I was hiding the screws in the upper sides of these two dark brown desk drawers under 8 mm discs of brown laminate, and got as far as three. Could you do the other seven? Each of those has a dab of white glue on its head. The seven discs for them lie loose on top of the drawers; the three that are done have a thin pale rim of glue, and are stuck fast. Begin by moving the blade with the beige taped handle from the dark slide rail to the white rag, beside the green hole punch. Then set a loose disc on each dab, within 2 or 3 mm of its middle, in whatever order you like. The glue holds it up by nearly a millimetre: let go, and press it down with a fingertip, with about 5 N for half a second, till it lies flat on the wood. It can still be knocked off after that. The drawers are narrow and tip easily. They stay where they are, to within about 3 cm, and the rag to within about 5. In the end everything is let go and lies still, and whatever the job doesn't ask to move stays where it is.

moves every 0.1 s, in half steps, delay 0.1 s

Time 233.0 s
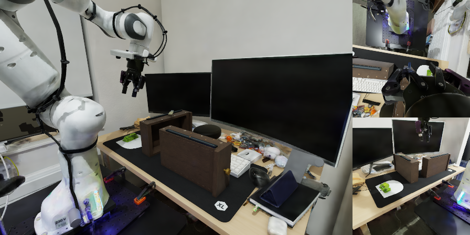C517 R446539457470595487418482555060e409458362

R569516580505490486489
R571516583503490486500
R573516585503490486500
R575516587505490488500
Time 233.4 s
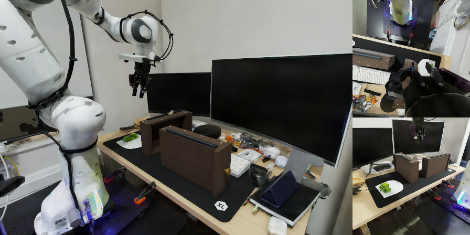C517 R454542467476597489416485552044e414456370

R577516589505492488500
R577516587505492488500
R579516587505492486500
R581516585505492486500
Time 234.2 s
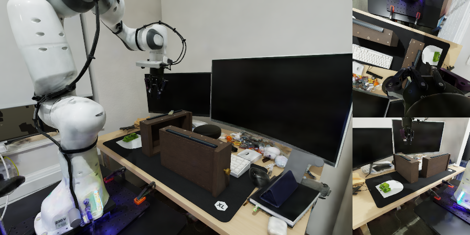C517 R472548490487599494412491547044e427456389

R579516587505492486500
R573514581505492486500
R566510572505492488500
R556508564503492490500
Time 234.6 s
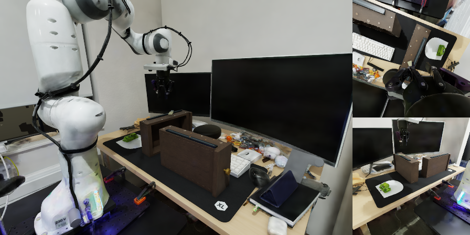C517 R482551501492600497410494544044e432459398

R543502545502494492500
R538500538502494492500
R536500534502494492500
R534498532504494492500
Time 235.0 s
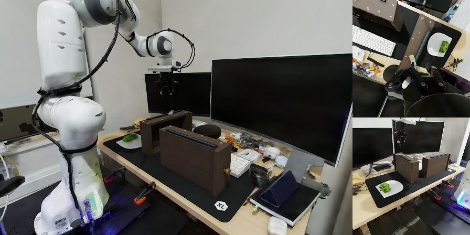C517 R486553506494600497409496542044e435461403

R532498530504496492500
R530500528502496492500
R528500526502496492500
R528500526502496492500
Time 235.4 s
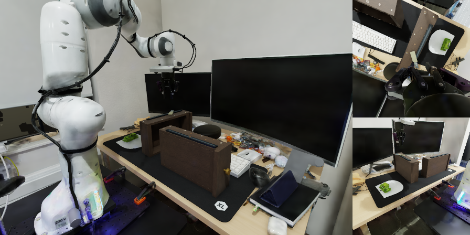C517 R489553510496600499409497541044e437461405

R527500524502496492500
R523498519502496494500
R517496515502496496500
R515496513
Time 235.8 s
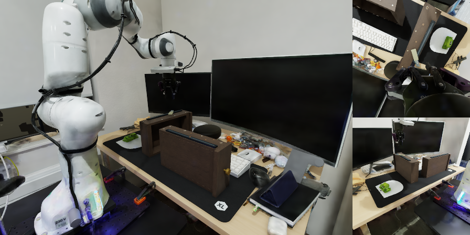C517 R490554511498600500409498541044e438462407

R515494511
R513494511
R513496509
R510498505
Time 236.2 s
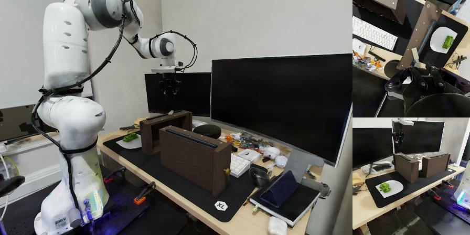C517 R491553512498600500408499540044e438462407

R506500502
hold
hold
hold
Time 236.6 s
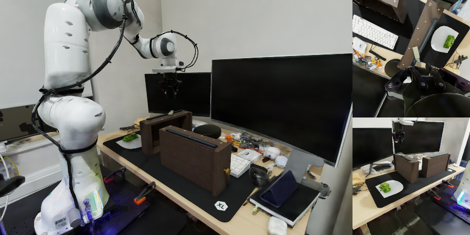C517 R493553513499600500408499539044e439463408

hold
R498522492500490500500
R497544486500480500500
R495568480498474500500
R494578474498474500500
R492574473500476500500
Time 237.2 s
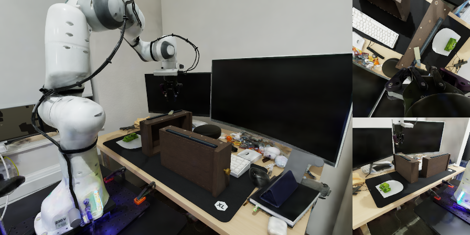C517 R493559512499600500405499530044e439463408

R493552478500484500500
R493540480500484498500
R493532484500484498500
R493530486500484500500
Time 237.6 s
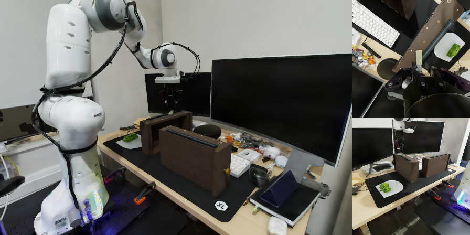C517 R493567511499600500402499521044e440464409

R493530486500486500500
R497528486500488500500
R497526488500492500500
R497524488
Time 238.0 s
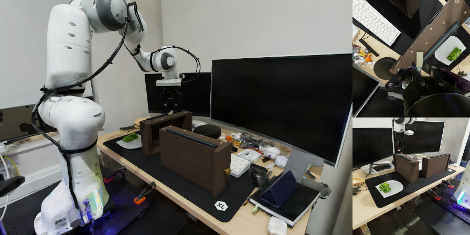C517 R492571510499600500401499513044e440464410

R497524490
R497520490
R497516490
R497510490
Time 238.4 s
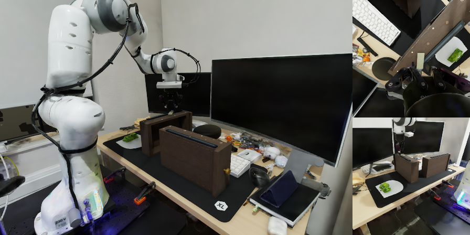C517 R492574510499600499401499512044e441464410

R497506490
R497504490
R497504490
R497502490
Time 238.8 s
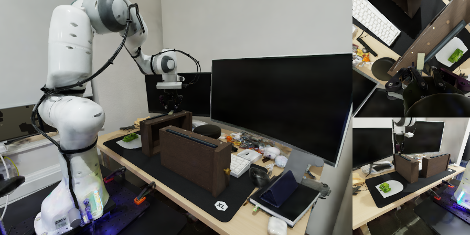C517 R492575510499600499401499512044e441464410

R497500492
R496496494
R496494494
R496494496
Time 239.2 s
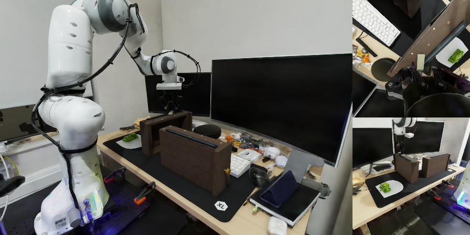C517 R492575509499600499401499512044e441464410

R498496498
hold
hold
hold
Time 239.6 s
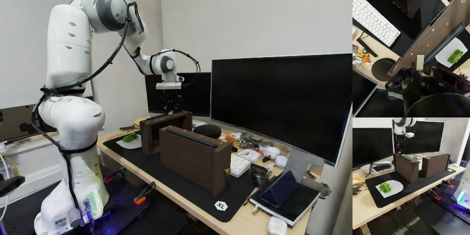C517 R492575509499600500401499512044e440464410

hold
R500500500500502500460
R500500500500502500460
R500500500500502500460
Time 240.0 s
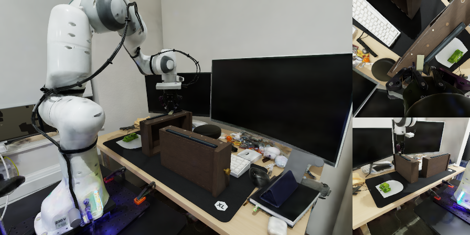C517 R492575509499600500401499512035e440464410

R500500500500502500470
R500500500500502500477
R500500500500502500477
R500500500500502500477
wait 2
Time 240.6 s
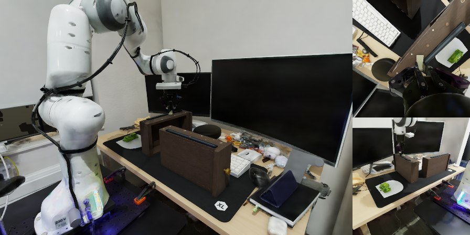C517 R492575509499600500401499512023e440464410

hold
hold
R500486500
R498472500
R474450500
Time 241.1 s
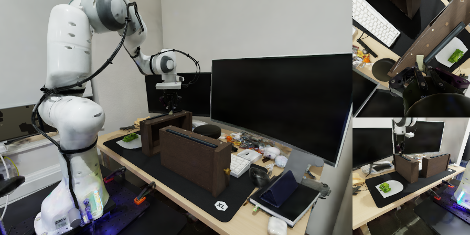C517 R492574509500600500401500513022e440464409

R448434499
R418442495498506502490
R398456490498512502490
R391472483496518504490
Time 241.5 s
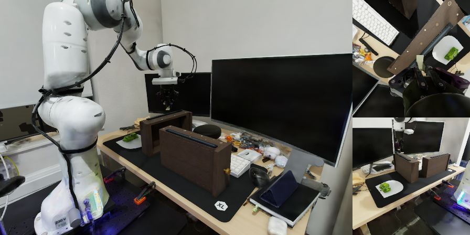C517 R486567510501600502401501514022e437462406

R415486481496516504490
R419492481496518504490
R415494481496520504490
R405496484496522504490
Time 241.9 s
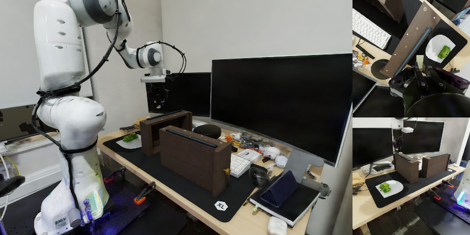C517 R473565509501600502403501523022e432459402

R421496487498516504490
R417494487498516504490
R415494487498520504490
R403496488498522504490
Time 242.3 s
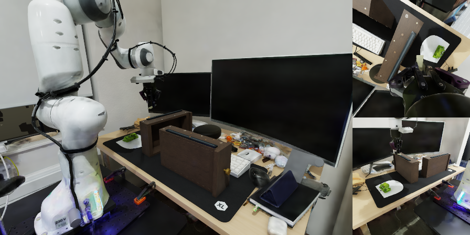C517 R462565509502600501405501532022e428458399

R420496491500518506490
R418506491500518506490
R418516491500520506490
R408524492500524506490
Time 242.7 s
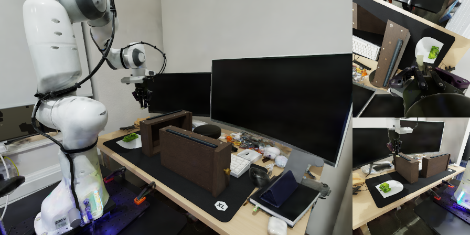C517 R450565508502600500409502541022e426458397

R424520497502518506490
R438538498502518506490
R452556499502520506490
R454576499502524506490
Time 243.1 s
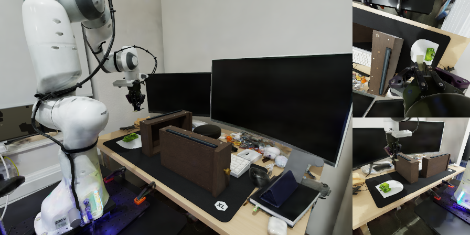C517 R440570507502600500413502549022e424458397

R464564502500518506490
R474572504500518504490
R485580509500518504490
R491592509500522502490
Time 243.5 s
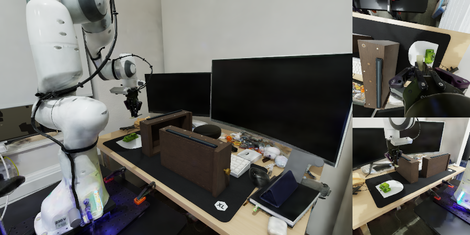C517 R436580505501600501418500558022e425458400

R493576510498516502490
R495582510498510502490
R497584512
R499596510
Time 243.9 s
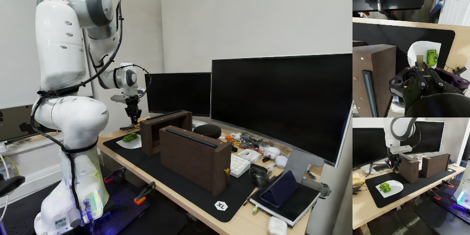C517 R435591505500600501423500564022e427460406

R499578510
R502582508
R501582510
R503582510
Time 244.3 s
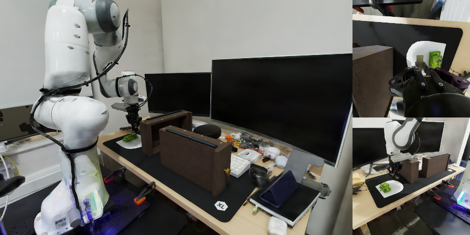C517 R435603505500600501424499565022e430464413

R501570510
R501562510
R503554510
R503548512
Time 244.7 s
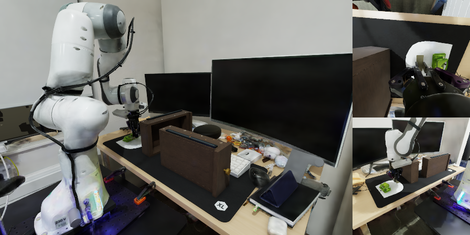C517 R435612505499600501424499565022e433467419

R505542512
R505538512
R505528514
R505526514
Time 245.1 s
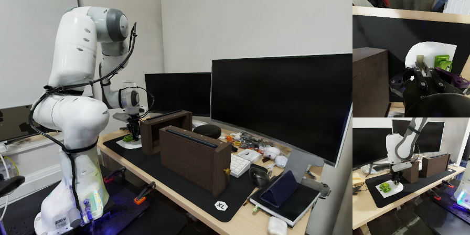C517 R434617505499600501424499565022e434469422

R505526514
R507528514
R507530514
R507526514
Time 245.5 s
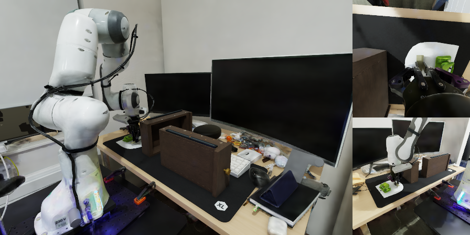C517 R434619505499600501424499565022e434470424

R507520516
R507516516
R507512516
R507512514
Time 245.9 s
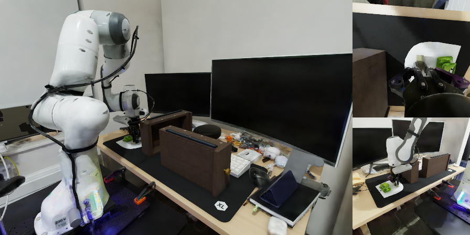C517 R434621505499600501424499565022e435471425

R507512512
R505512510
R503508508
R502504504
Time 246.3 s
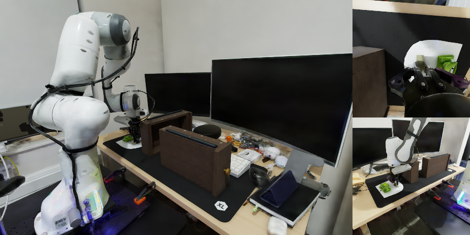C517 R435622506500600501424499565022e435472426

hold
hold
R500498496
R500498494
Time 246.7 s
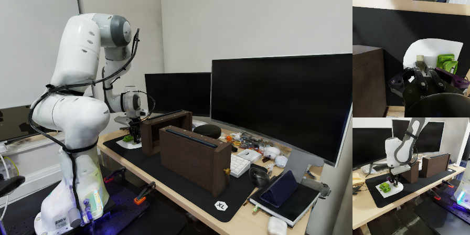C517 R435622507500600501424499565022e435473427

R500498494
R500498494
R500498494
R500498496
R500498496
R500498496498500500514
R500498496500500500513
R498498496500500500513
R498496498500500500506
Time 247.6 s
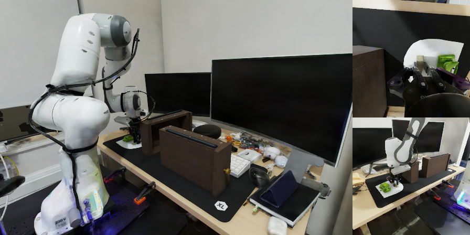C517 R435622507500600500424500565032e435473427

hold
hold
hold
hold
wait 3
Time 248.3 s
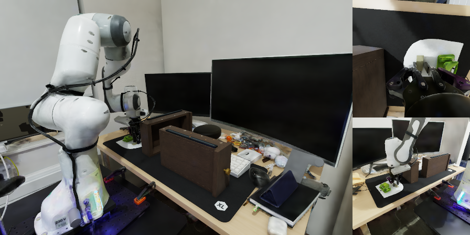C517 R435622507500600500424500565035e435472427

R500480498
R500462498
R498426498
R496398498
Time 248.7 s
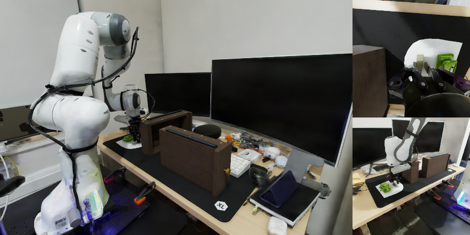C517 R436619507501600500424501565035e434471425

R494370498
R496352494
R497344492502482504500
R497344492502468504500
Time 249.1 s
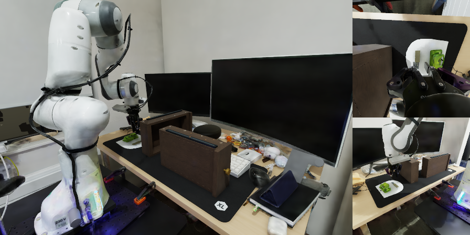C517 R435601507502600499424502565035e430464414

R501348490502458506500
R507350490500452506500
R531366478500450506484
R554382465502450508484
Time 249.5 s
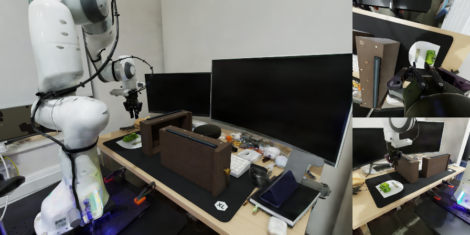C517 R437578505503600499413503550034e424458399

R569424454502454508488
R575456449502458508500
R575484447502462508500
R548498463502472508500
